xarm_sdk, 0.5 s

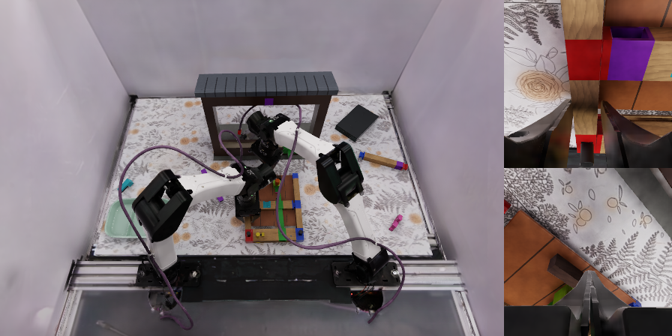R 366 -18 43, 13 16 -98, 72 -69 -2, 0. L 180 58 26, 9 1 -100, 4 -100 0, 26. Camera -179 23 949, 51 2 -86, 0 -100 -2
right.set_servo_cartesian([365.8, -18.0, 42.9, -179.1, -11.8, 46.2])
right.set_gripper_position(0)
left.set_servo_cartesian([180.2, 58.1, 26.1, -179.9, -5.4, 2.5])
left.set_gripper_position(241)

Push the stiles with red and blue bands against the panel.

right.set_servo_cartesian([365.8, -17.9, 42.9, -179.2, -11.9, 46.2])
left.set_servo_cartesian([180.3, 59.1, 23.1, -179.5, -5.0, 2.5])
left.set_gripper_position(203)
